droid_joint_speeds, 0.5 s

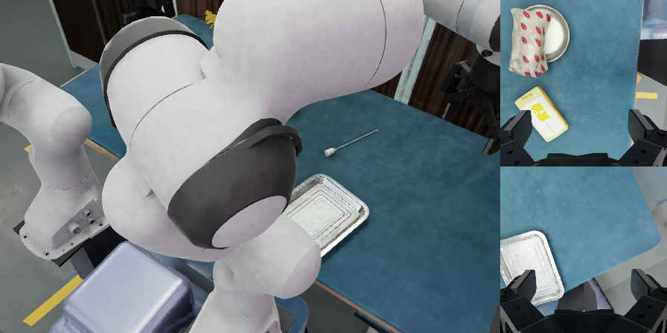R joints -5 -32 -22 -131 -12 101 -37, 337 -466 396, 0 0 -100, -49 -87 0, 85. L joints -1 -40 1 -153 1 112 45, 329 252 304, -1 1 -100, -100 1 1, 85. Camera -306 -473 909, 55 38 -75, 57 -82 0

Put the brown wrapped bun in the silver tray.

[0.00, 0.00, 0.00, 0.01, 0.00, -0.01, 0.00, 0.00, -0.01, 0.05, -0.01, -0.01, -0.01, 0.06, -0.01, 0.00]
